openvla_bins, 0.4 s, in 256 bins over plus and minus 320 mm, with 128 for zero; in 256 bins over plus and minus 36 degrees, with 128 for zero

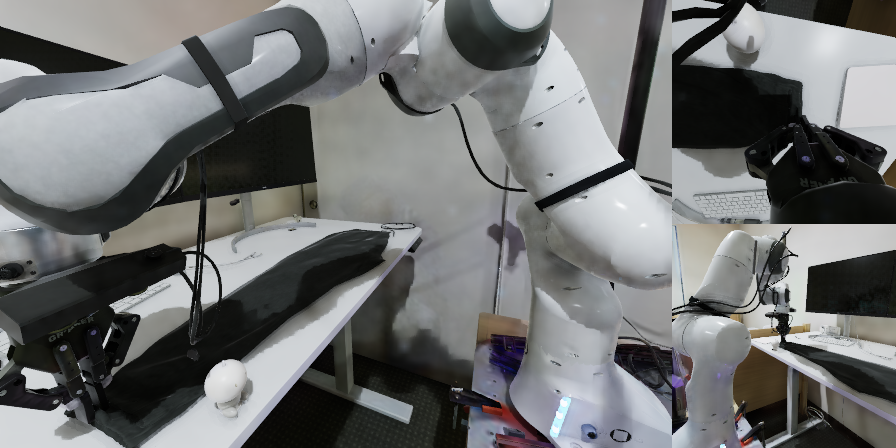R -279 206 309, 4 97 25, -35 25 -90, 9. Camera 300, -4 -97 -24

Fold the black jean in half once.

133 89 132 130 128 134 0
